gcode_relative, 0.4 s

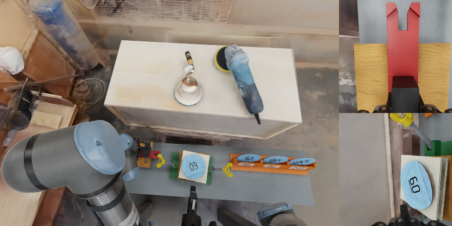R 220 8 923, 86 -8 -50, -50 5 -86, 0. L 385 310 742, 0 0 -100, -100 1 0, 32. Camera 252 84 1770, 35 5 -94, 6 -100 -3

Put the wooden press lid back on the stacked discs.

T1 G91 G1 X0.0 Y0.0 Z0.0 A0.0 B0.0 C0.0 S0.3
T2 G91 G1 X25.4 Y-16.4 Z86.4 A9.3 B-6.1 C-1.5 S0.0
